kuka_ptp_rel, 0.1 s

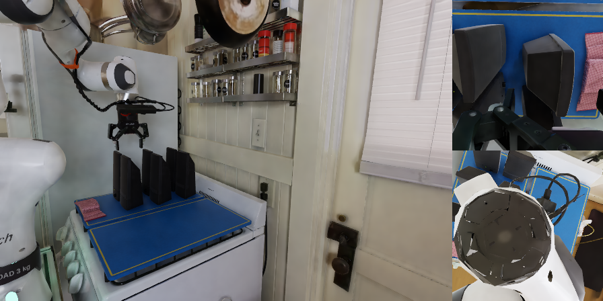R joints 69 -14 -27 -130 -7 117 -45, 368 309 278, 0 0 -100, -100 0 0, 87. Camera 72 -646 444, 63 75 -17, 77 -64 3

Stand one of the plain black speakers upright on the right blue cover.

PTP_REL {A1 0.02, A2 0.69, A3 -0.13, A4 -0.64, A5 0.14, A6 1.23, A7 0.12}
